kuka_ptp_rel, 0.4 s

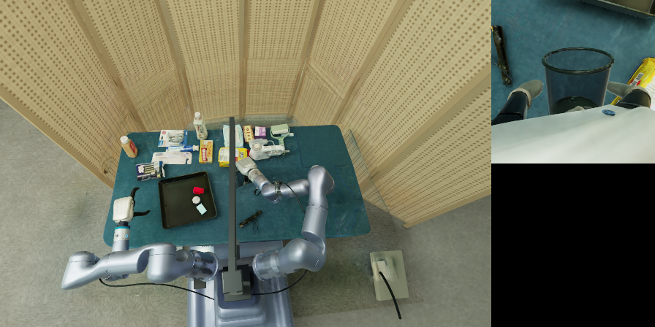R joints 75 -76 22 -104 3 49 -64, 434 -24 165, -12 19 -97, 88 48 -2, 80, tips 1 80 140, -6 149 146, -16 79 90, -33 76 77, -52 81 74. L joints 0 -66 -2 -92 87 92 -6, 300 440 214, 63 -48 -61, 78 37 51, 103, tips 3 53 158, 8 145 159, 23 70 97, 37 78 83, 50 83 70. Camera -106 -13 1333, 47 -3 -88, -3 -100 2

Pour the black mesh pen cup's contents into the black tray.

R: PTP_REL {A1 -12.35, A2 2.21, A3 3.43, A4 -5.49, A5 -4.10, A6 4.83, A7 9.48}
R: GRIP(34.3)
